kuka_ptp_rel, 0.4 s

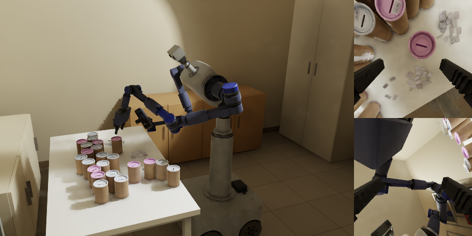R joints -61 110 92 -103 98 73 22, 567 -37 241, 41 82 40, -37 55 -75, 82. L joints -28 111 -34 -54 -43 95 -26, 715 -16 181, 23 -16 -96, -58 -82 0, 81. Base. Camera 989 1879 949, -31 -89 -34, -94 33 0

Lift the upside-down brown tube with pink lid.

L: PTP_REL {A1 0.05, A2 -0.84, A3 -0.61, A4 -1.50, A5 -0.01, A6 0.87, A7 -0.14}
L: GRIP(82.0)
SET_base({forward 0.0, left 0.0, turn_left 0.06})
